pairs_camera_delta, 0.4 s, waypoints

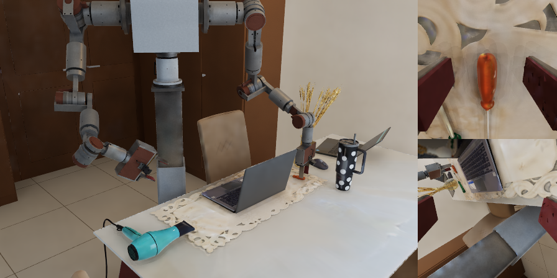R -205 127 1534, 68 36 64, -61 77 21, 84. L 491 178 1956, 0 94 34, -60 27 -75, 55. Base. Camera 882, 0 -94 -34

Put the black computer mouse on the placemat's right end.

R: position x=+0 y=+0 z=+0 grip=+1 | L: position x=+0 y=-23 z=-9 grip=+29 | base forward=+0 left=+0 turn_left=+0.0
